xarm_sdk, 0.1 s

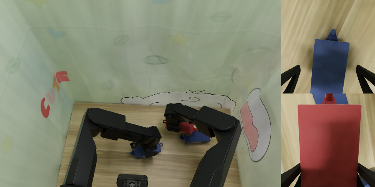R 463 -215 101, -8 -33 -94, -98 22 0, 72. L 330 -25 78, -17 31 -94, 91 42 -3, 99. Camera 10 -37 1319, 47 3 -88, 5 -100 -1
right.set_servo_cartesian([462.5, -214.6, 101.5, 179.8, -19.9, -102.6])
right.set_gripper_position(614)
left.set_servo_cartesian([330.4, -24.7, 77.6, -178.1, -20.6, 114.3])
left.set_gripper_position(840)

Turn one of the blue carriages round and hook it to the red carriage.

right.set_servo_cartesian([462.5, -219.6, 101.6, 180.3, -19.7, -98.3])
right.set_gripper_position(429)
left.set_servo_cartesian([337.6, -34.3, 77.5, -179.8, -22.0, 110.5])
